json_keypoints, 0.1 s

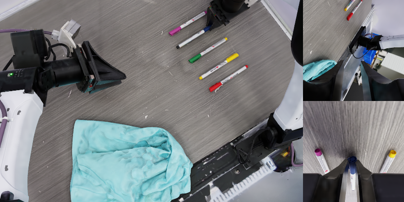R 375 -365 19, 3 0 -100, -100 -2 -3, 13. L 340 -22 163, -14 -87 -47, -10 -46 88, 29. Camera 146 0 759, 16 -10 -98, -53 -85 0
{"right": {"points": [371.0, -365.0, 139.0, 391.2, -364.7, 19.6, 358.4, -365.3, 18.6]}, "left": {"points": [357.3, 82.4, 219.9, 338.0, -33.2, 184.5, 342.8, -10.5, 141.5]}}

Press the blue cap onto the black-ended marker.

{"right": {"points": [367.7, -364.1, 133.6, 376.8, -362.8, 13.5, 356.8, -363.1, 13.7]}, "left": {"points": [356.4, 82.7, 224.8, 336.5, -33.1, 189.9, 341.8, -10.2, 146.2]}}
